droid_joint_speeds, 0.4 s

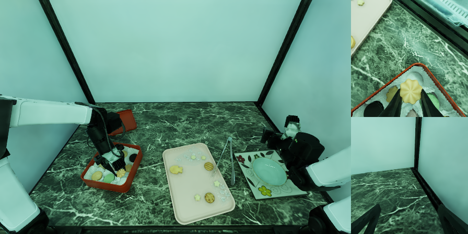R joints 4 89 9 72 15 3, 352 -434 123, 96 -24 -15, -24 -97 -2, 94. L joints -24 103 65 -67 31 116, 199 219 67, -41 -39 -83, -70 71 1, 32. Camera -87 1 580, 76 1 -65, 0 -100 -1

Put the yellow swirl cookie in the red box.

[0.00, 0.00, 0.00, 0.00, 0.00, 0.00, 0.00, 0.00, -0.01, -0.14, 0.13, 0.01, 0.00, 0.77]
